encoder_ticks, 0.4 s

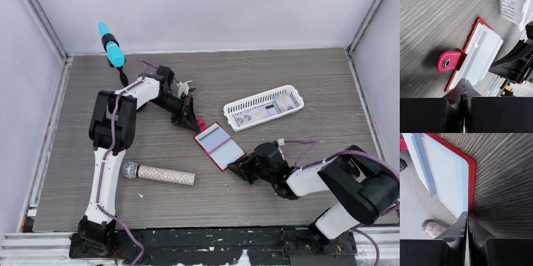R joints 37 89 17 31 0 90, 242 -74 14, 59 46 -66, -52 -40 -75, 0. L joints -18 140 104 -48 53 -10, 379 39 26, -18 -78 -59, -9 -59 80, 0. Camera -166 14 960, 49 2 -87, -1 -100 -2
2463,3066,2244,2401,2043,3069,0,1847,3640,3234,1502,2652,1937,0

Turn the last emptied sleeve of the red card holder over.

2467,3060,2243,2387,2051,3072,0,1845,3642,3242,1492,2644,1938,0
